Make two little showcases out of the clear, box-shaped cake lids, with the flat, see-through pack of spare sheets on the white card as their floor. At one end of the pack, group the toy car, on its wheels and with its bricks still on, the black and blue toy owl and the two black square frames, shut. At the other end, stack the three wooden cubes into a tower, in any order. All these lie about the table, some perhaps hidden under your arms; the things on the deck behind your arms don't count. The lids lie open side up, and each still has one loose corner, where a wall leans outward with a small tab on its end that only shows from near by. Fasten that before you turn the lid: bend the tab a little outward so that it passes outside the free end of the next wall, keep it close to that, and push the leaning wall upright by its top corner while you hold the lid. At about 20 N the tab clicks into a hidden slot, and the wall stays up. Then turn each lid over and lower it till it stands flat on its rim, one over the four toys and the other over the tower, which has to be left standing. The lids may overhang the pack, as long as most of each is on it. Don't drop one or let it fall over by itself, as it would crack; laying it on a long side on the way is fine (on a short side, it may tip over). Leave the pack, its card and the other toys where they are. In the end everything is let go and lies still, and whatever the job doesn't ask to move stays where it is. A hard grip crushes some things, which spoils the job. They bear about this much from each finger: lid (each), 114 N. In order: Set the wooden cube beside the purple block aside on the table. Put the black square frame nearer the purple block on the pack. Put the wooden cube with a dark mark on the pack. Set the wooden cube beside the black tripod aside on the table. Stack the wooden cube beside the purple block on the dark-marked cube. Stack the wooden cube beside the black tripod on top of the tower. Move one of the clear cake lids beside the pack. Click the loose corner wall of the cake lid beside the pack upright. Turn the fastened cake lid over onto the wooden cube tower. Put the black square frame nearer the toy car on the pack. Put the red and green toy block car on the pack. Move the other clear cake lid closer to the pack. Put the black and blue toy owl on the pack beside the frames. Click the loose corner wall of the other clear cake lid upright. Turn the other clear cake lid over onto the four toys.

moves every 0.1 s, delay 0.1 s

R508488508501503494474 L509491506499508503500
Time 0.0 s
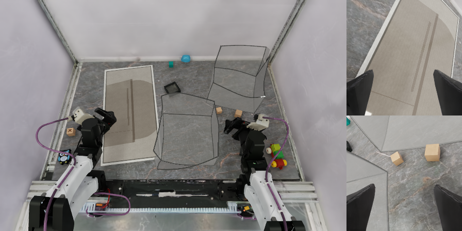C561 R570715362503525597591539487086 L420716370479537590574446539085

R515477515501506487474 L518482513498515507500
R519484525497508481482 L527482521496522510500
R521492531494508478500 L532479529496525511500
R520506534492507478500 L536487530495528512500
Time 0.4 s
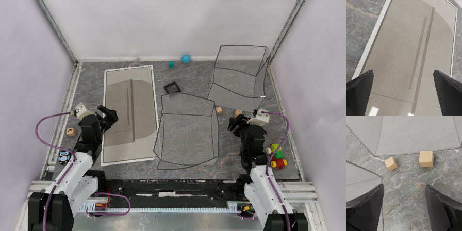C561 R573713366509529595594530482060 L423715373487540591580451534085

R521509536493507478500 L537492529495529512500
R519508535496506480500 L537490530496529512500
R517505536500505483500 L538488532497529512500
R513497527504504488500 L539489534497530511500
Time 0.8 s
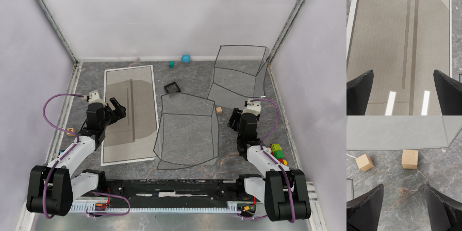C561 R577724373520544587596507474060 L433717380505549587591462516085

R509490519506503492500 L539491533497530511500
R505479514509502495500 L540493534498529510500
R503477512509501497500 L541494533498529510500
R503481510507501498500 L532493525500523507500
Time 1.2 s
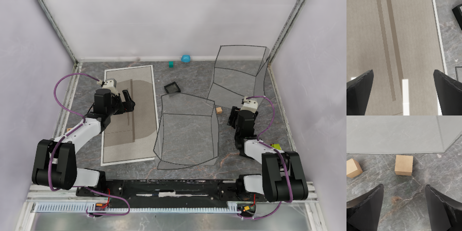C561 R579727376525544586596500472060 L443717390522556580596471494085

R502483509506501498500 L531494525500522507500
R502484508506501498500 L532495526500522507500
R502488506504501499500 L531494526501521506500
R501493502 L535497526501523506500
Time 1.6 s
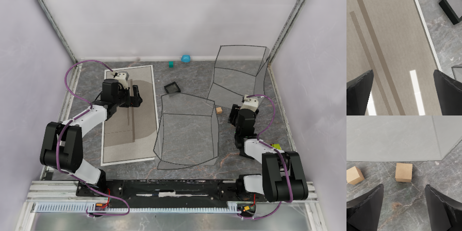C561 R580724378526540588596500472060 L452718398533560573594478476085

R500497501 L536498524501524506500
L533497522501521505500
R499503499 L537498522501523506500
R500503499 L538499519501525506500
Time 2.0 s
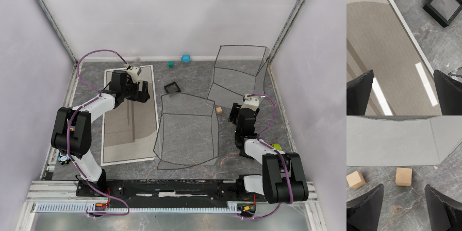C561 R580722379527538589596500471060 L461720406542564565590482459085

R500503499 L531497515501521505500
R499503499 L533499514501523505500
R499503499 L535500511500525507500
R499503499 L542498517501527507500
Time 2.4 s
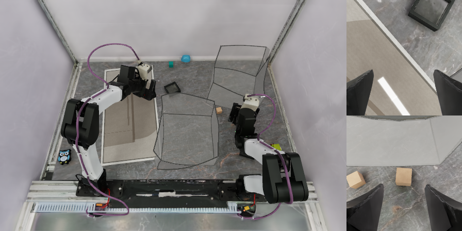C561 R580722379527538589596500471060 L469722411549567556581487443085

R500503499 L546499518501529507500
R500503499 L543500514501527506500
R500503499 L537500511501524506500
R500503499 L530500507501520505500
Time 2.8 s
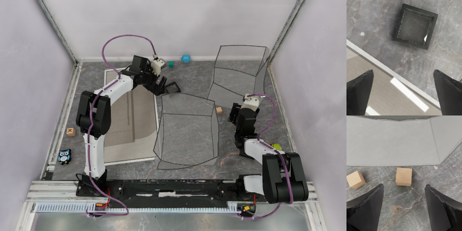C561 R580722379527538589596500471060 L482723419556570544566494425085

R500503499 L522498502500516503500
R500502499 L519499501500513502500
R500503499 L516500501500511501500
R499502499 L516501502500509500500
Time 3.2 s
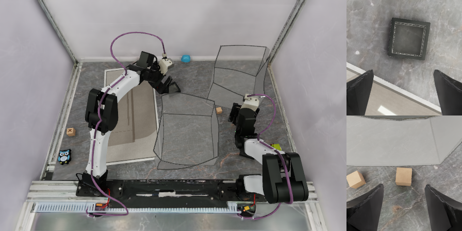C561 R580722379527538589596500471060 L488724421558572538557497418085

L516501501500509499500
L516500501500508499500
L516498502501508499500
L516497502501508499500
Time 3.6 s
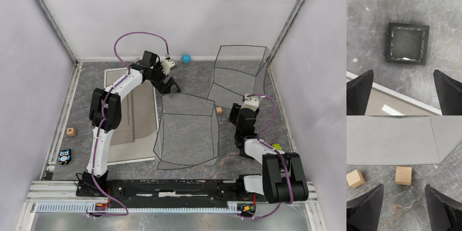C561 R580723379527539588596500471060 L490726422559573534553498415085

L516497501501507499500
L513496500500506498500
L511495498500505498500
L509494498500504498500
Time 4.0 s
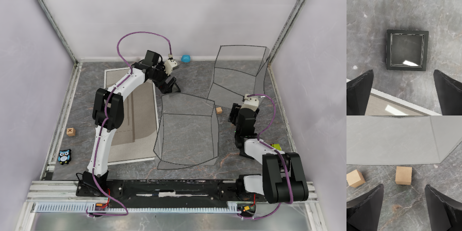C561 R580723379526539588596500471060 L492727423559574533550499413085

L508493498501504498500
L508493499501504497500
L508493499501504497500
L508493499501504497500
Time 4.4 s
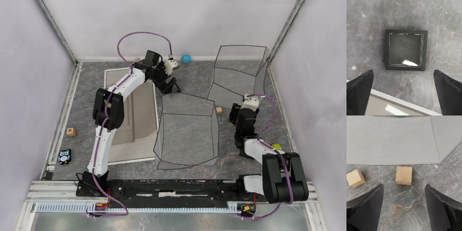C561 R580723379526539588596500472060 L492727423560574532549498413085

L506495500501503498500
L504498499
L501502499
L499503499
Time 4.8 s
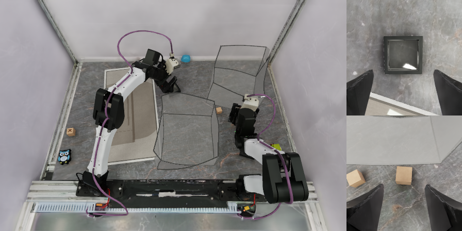C561 R580723379526539588596500472060 L494725423562572531546498411085

L498503500
L498501500
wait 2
R501507509503503500500 L503513504
R501514518505507501500 L506526508
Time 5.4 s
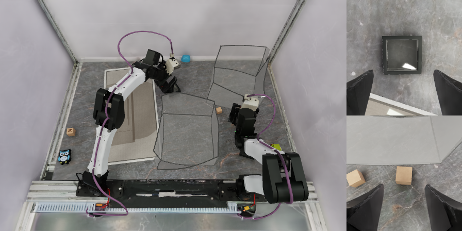C561 R580723379526539588596500472060 L494725423562572531546498411085

R503522521504507500500 L508529509
R506520519505506500500 L509525508
R508508519508505500500 L509511508503499499500
R507501518509504501500 L509500510505499498500
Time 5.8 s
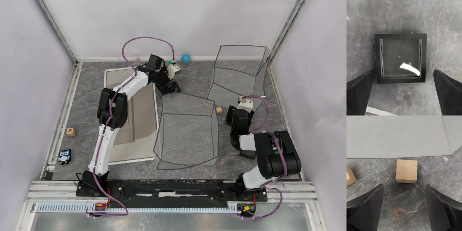C561 R579735381529544585595497469060 L495736423561574527545495411085

R508500516507503501500 L507498510505499498500
R508497513507503500500 L505500508504498499500
R508493510506503500500 L505505507503498499500
R506493507505502500500 L506507507
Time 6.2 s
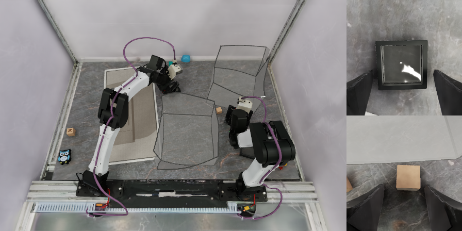C561 R580738385530541586595499468060 L497736424562573529545497411085

R506493504504502500500 L506509506
R506493504503502500500 L504511504
R506494504503502500500 L502509504
R506494503503502500500 L501507504
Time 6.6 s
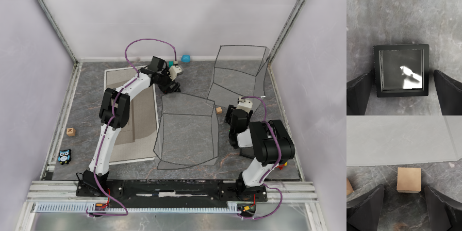C561 R580738385530541586595499468060 L498738425563572529544498410085

R505494503503502500500 L500509503500498500500
R503496502 L499509501
R501497501 L499510500
L499508500
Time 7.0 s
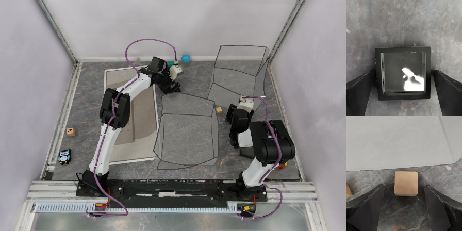C561 R581737386531539587594500466060 L499739425563572530544498410085

L499508500
L499508500
L499508500
L499508500
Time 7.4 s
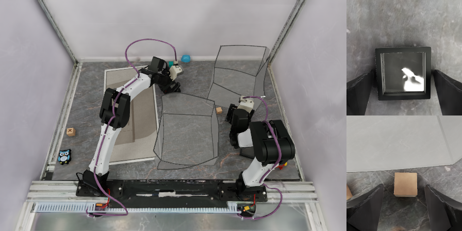C561 R581736386532538587594500466060 L499739426563572530544499410085

L499507499
L498507499
L498507498
L498507497
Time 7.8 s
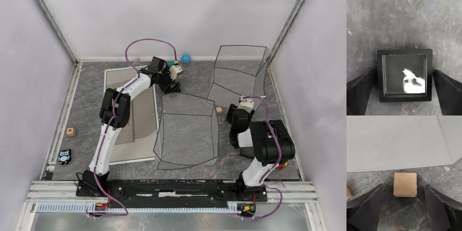C561 R582736386532538587594500466060 L499739426564571531545499411085

L498507497
R500501500500500500460 L497508497
R500501500500500500460 L497507497
R500501500500500500460 L497507496
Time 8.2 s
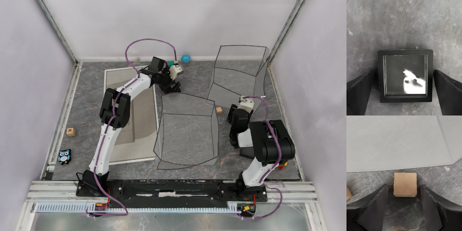C561 R582736386532538587594500466029 L499739426564570531545499411085

R500501500500499500471 L497507496498499502500
R500501500500500500472 L497507496498499502500
R500501500499500500472 L497507496498499502500
L497507496498499502500
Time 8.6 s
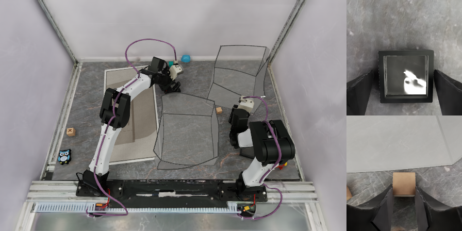C561 R582736386532538587594500466029 L499739427564570532546499411085

L497507495497499502500
L497507495497500502500
L497507495497500502500
L497507495497500502500
L497507495497500502500
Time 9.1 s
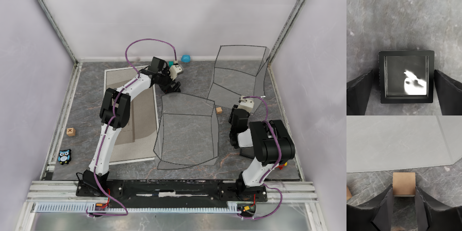C561 R582736386532538587594500466029 L499739427563570532546499411085

L497507495497500502500
L497507495497500502500
L497507495497500502500
L497507495497500502500
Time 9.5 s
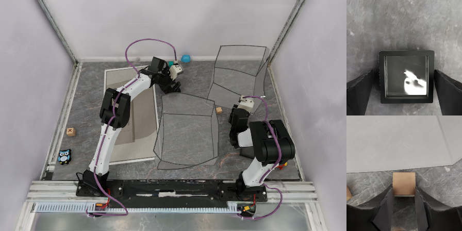C561 R582736386532539587594500466029 L499739427563570532546499411085

R500495495497500500490 L497507495497500502460
R500489491493500501490 L497507495497500502460
R497475487496501504490 L497507494497500502460
R495462486501502508490 L496507494497500502460
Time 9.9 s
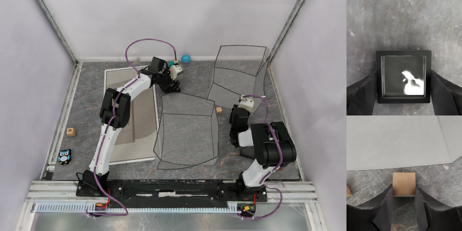C561 R582735385532541585594499465029 L499739427564570532546499411068

R495471489502502507490 L496507494497500502460
R493479480503502509490 L496508492496500503460
R490485472503502511490 L495508490495500503490
R488484467504502512490 L494508489494500504490
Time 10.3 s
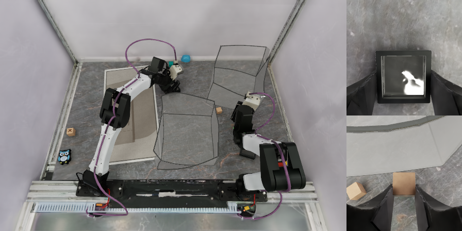C561 R581724382532539586592507463029 L499739427564570532546499411068

R487476459509504514490 L495497489495500503490
R486474456511506516490 L495486490495501503490
R487475456513508517490 L495474490498502502490
R489473461514509517490 L495460491501503501490
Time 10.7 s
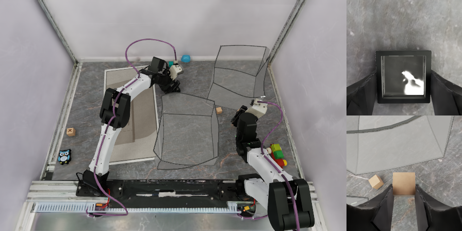C561 R577711372529530591589526463029 L499739426563571531546499411068

R488476471513508516490 L491458486503505500490
R487479478511507515490 L487453479504506499490
R489487486507506511490 L486453479505506498490
R485485494506505510490 L484452476506507497490
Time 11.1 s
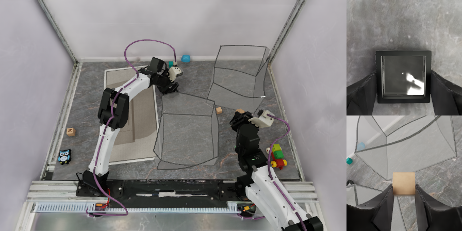C561 R571698363529516594581548467029 L496738421561574527544496411068

R481477501508504510490 L482452475507508496490
R479471504509503510490 L481453477508508495490
R478472513507503508490 L479450479510508494490
R478476521505504506490 L479451480511508493490
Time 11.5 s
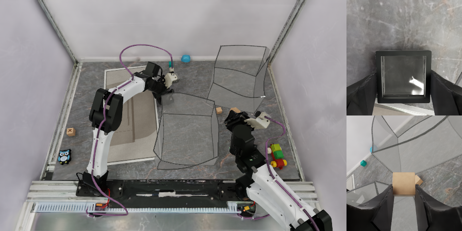C561 R563693363528513595577557470029 L489737408560577520540493409068

R476478528504503504490 L478454476511509493490
R480483522504502503490 L485455486511508493490
R482485524503501502490 L485457486511508493490
R484484528502502502490 L485459483511509493490
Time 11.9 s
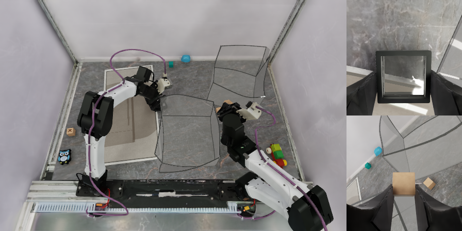C561 R557691371530516594576556467029 L482734399561578518537492407068

R481485536500502500490 L479463472509509493490
R484489530 L484462480509508493490
R488495529499502499490 L485462481510509493490
R490492530499502499490 L485464479509509493490
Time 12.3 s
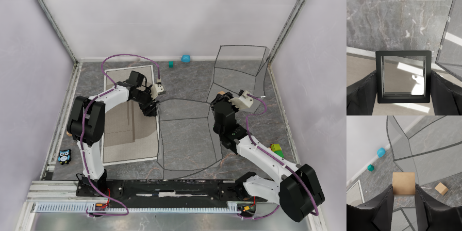C561 R552689380531518593576554464029 L475732390562577516533493406068

R486492538498502498490 L480469468507510494490
R488495531498501497490 L484469475507509494490
R488500529496500496490 L484469475507509494490
R488502530495499495490 L483471473507509494490
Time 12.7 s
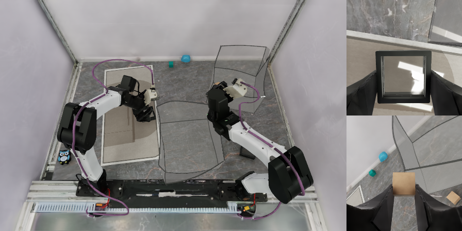C561 R548687391534519592576553461029 L469730381563577513528493404068

R486502537493498494490 L479473466506509494490
R488505529494497494490 L484473473506508494490
R487508528492496492490 L484472474507509494490
R485509529491495491490 L484475472506509494490
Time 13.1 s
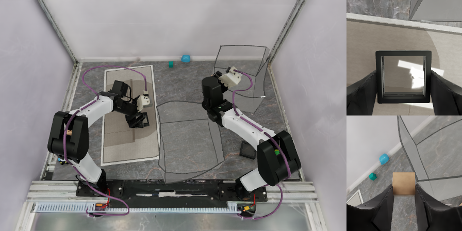C561 R545687401535522591577549459029 L462729372564576510524493403068

R483507535491495491490 L480477466505509494490
R486509528492495492490 L485477472505508494490
R488512521491494492490 L489477478506507494490
R490511516492494492490 L492480482506507494490
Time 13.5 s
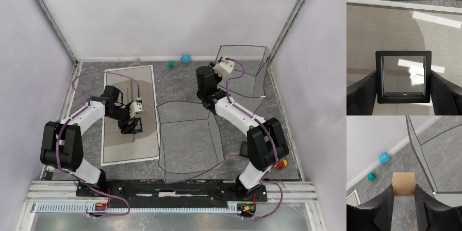C561 R540689412533527590581541458029 L455727363565576507519493402068

R489508517493494493490 L492482483506506494490
R490508515494494494490 L493482485506505494490
R491509512494495494490 L496481488506505494490
R493508510495495495490 L498481491506504494490
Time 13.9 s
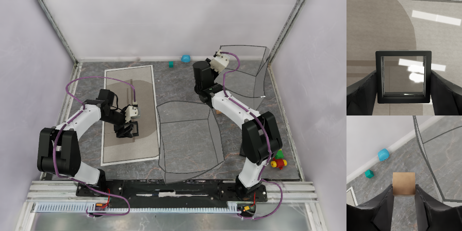C561 R538690417531530590584537459029 L451727358565576506516494401068

R494506509496496495490 L499482492506504494490
R494506508496496495490 L499482493505503494490
R494506509496496496490 L499482493505503494490
R494505509496496496490 L499482494505503494490
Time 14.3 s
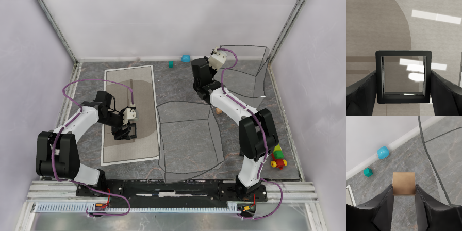C561 R536690420530531590585534460029 L450726356565576505514494401068

R496505506497497496490 L500483495505503494490
R497505503497497497490 L502483497505502494490
R498504501498497497490 L504483498505502494490
R498503501498498498490 L504483499505502494490
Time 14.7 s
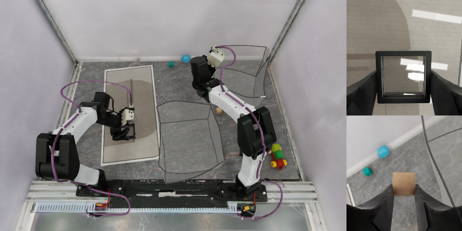C561 R535691421529533590586532460029 L448726355565576505514495401068

R498503501499498498490 L504482500505502494490
R498502501499498498490 L504482500505502494490
R499503501 L504484501505501494490
R499502501 L504488501504501496490
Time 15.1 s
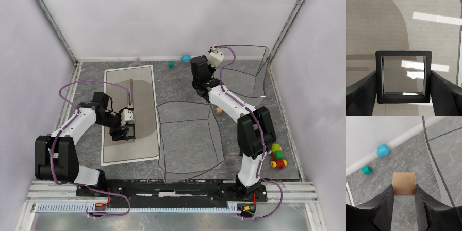C561 R535691421529533590587531461029 L449724355567574506513497401068

L503494502502501497490
L501498502
L500500502
L499500503
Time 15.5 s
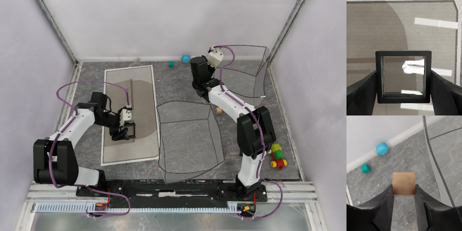C561 R535692421528534590588529462029 L450722354570571507511499401068

L499500503
L499500503
L499500502
L499501502
hold
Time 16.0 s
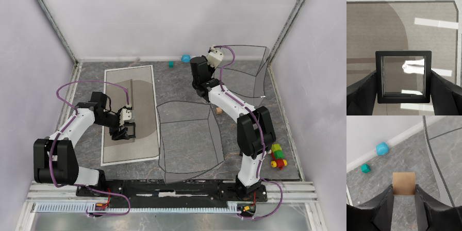C561 R535692421528534590588529462029 L450722355570571507511498401068

hold
hold
hold
R491503512497496498490 L492503494501499501490
R483507524494492495490 L485506488502499501490
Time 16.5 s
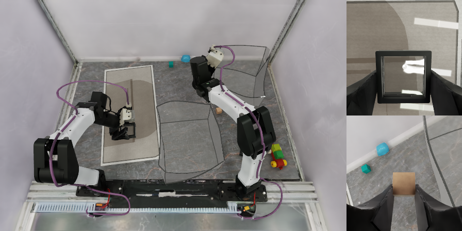C561 R535692422528533590588530462029 L450722355570571507512498401068

R478511530492490493490 L482508484503500501490
R475522526488485490490 L486519480
R474529520485482488490 L493529479499502500490
R473531514484478488490 L498533482498502500490
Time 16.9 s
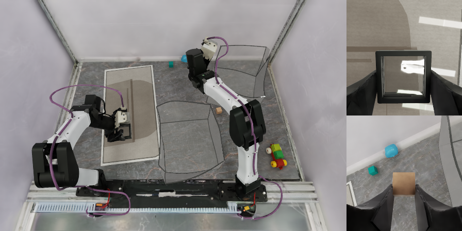C561 R528693432521536591592525469029 L444724353569571510514501401068

R472531509484477488490 L500531488
R473533501484475488490 L501526494500501499490
R473533497484474488490 L501522496
R474534493484473489490 L501518496499501499490
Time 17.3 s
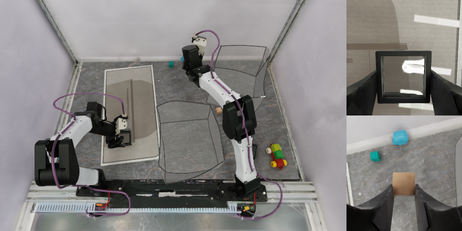C561 R521700437506545589598514486029 L444732349569572508513498401068

R474534491485473489490 L502514495
R476535487485473490490 L502510495
R476536485485473490490 L502508494
R476536483485473491490 L502507493
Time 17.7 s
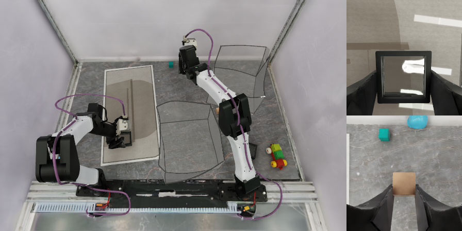C561 R513709437490556582600505508029 L443734350569572507512498401068

R477535482486473491490 L502507493
R477535485488475492490 L502507492
R477534488491478494490 L502507492
R481536490493483496490 L502506493
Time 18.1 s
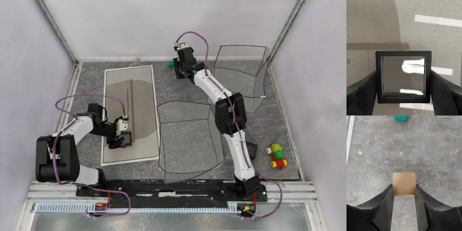C561 R508717435477565572596501529029 L444735349569572507512498401068

R485536490494487497490 L501503496
R488531490495491498490
R491527491496493498490
R492525491497495499490
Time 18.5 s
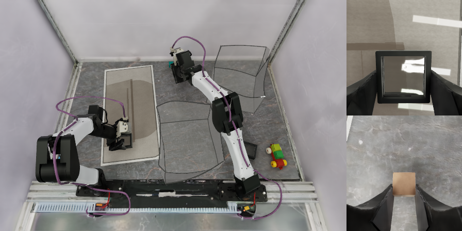C561 R505726435472569567592500539029 L444736348570571506512497401068

R493524491497496499490
R493521492497497499490
R493518493498497499490
R494518492498497500490
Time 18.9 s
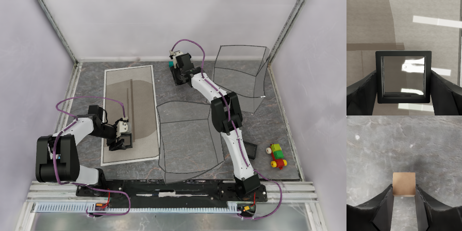C561 R505730434472570565592499540029 L444736348570571507512497401068

R494518492498497500490
R494517492498497499490
R494513493498497500490
R494514493498497500490
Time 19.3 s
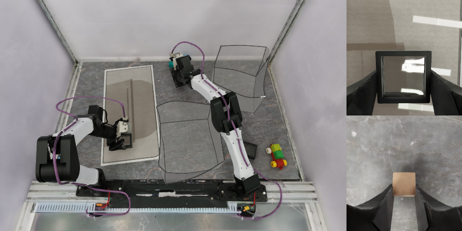C561 R506733434472570565591499540029 L444736348570571507512497401068

R494514492497498499490
R495515491497498499490
R495513491497498499490
R495511492498498499490
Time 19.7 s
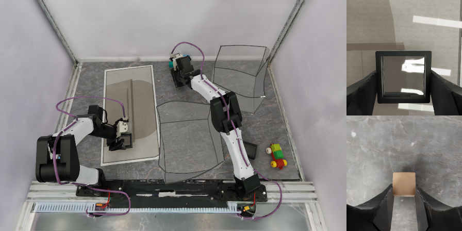C561 R505734434472570565591499541029 L444736348570571507512497401068

R495510492498498499490
R495510492498498499490
R497508493498498499490
R496505495
